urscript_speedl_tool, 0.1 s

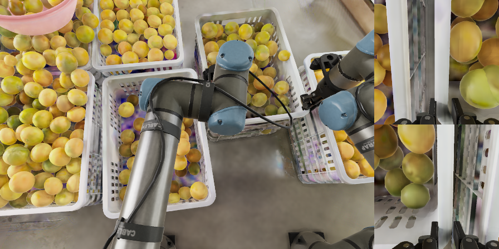R 438 684 275, 1 100 -9, 99 0 14, 21. L 106 678 235, 2 100 -8, 99 0 15, 21. Camera 958, 1 96 29, 100 -1 0

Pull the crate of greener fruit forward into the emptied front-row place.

speedl(in_tool([0.010, 0.001, -0.002, 0.00, 0.00, 0.00]), a=5) # right
rq_move(194) # right
speedl(in_tool([0.033, 0.009, -0.006, 0.00, 0.00, 0.00]), a=5) # left
rq_move(194) # left
